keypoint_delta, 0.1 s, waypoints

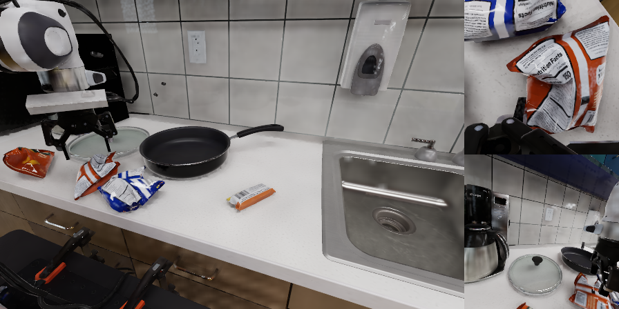R -370 279 520, 0 100 1, -88 0 -47, 88. Camera 361, 0 47 88, 100 0 0

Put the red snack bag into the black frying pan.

R498538502500499498500499498
